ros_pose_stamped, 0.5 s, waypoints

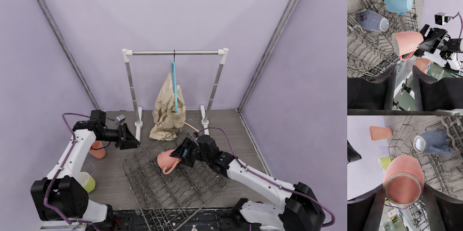R 239 -16 191, 45 74 -50, -8 -53 -85, 66. L 281 175 258, 22 -83 -51, 4 -52 85, 31. Camera -90 10 851, 68 -3 -73, -4 -100 0
right_pose: {position: {x: 0.2389, y: -0.0159, z: 0.1909}, orientation: {x: -0.853, y: 0.148, z: -0.185, w: 0.464}}
right_gripper: {position: 0.0662}
left_pose: {position: {x: 0.2812, y: 0.1755, z: 0.2585}, orientation: {x: 0.867, y: 0.070, z: 0.086, w: 0.486}}
left_gripper: {position: 0.0312}

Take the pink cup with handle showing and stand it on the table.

right_pose: {position: {x: 0.2456, y: -0.0061, z: 0.2436}, orientation: {x: -0.754, y: 0.157, z: -0.177, w: 0.612}}
right_gripper: {position: 0.0257}
left_pose: {position: {x: 0.2700, y: 0.1209, z: 0.2906}, orientation: {x: 0.790, y: 0.071, z: 0.076, w: 0.604}}
left_gripper: {position: 0.0318}
